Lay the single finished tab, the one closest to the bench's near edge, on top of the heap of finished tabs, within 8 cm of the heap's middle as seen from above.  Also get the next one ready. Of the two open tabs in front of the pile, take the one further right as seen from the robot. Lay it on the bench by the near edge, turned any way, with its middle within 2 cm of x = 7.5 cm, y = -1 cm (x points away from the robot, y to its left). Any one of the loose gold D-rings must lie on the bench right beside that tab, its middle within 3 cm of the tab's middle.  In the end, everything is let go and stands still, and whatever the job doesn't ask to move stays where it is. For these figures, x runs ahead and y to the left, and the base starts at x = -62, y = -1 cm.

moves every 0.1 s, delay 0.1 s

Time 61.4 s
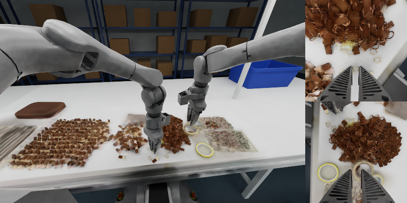C531 R557619386500599511480489597027e607512313 L504645359500600500564500424019e459504324 E500530

L499497497500500500506
L499493494
L500492491
L500494491
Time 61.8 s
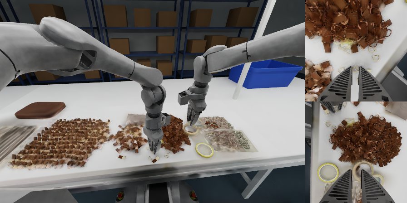C531 R557619386500599511480489597027e607512313 L504644357500600500564500423019e458503324 E500530

L499496491
L499497494
L500499496
L500501495
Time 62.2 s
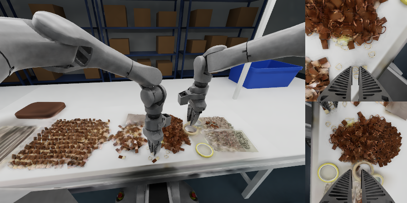C531 R557619386500599511480489597027e607512313 L504643354500600500564500423019e456501324 E500530

L499502494
L499501495
L500502498
L500503500
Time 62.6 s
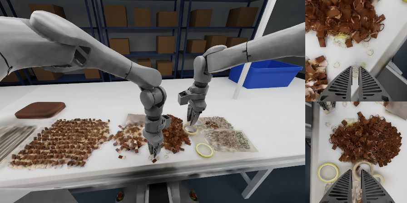C531 R557619386500599511480489597027e607512313 L504644352500600500564500423019e455500324 E500530

L500502500
hold
hold
hold
L500501501500500500514
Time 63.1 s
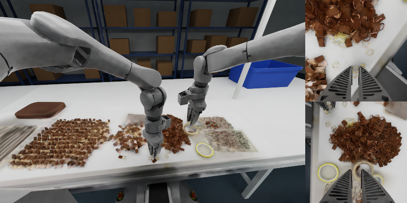C531 R557619386500599511480489597027e607512313 L504644352500600500564500423019e455501324 E500530

L500501500500500500507
hold
hold
hold
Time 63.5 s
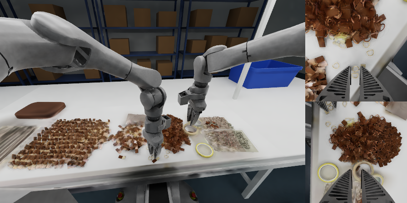C531 R557619386500599511480489597027e607512313 L504644352500600500564500424026e455501324 E500530

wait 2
L500495500
L500491500
L495477501
L490466501
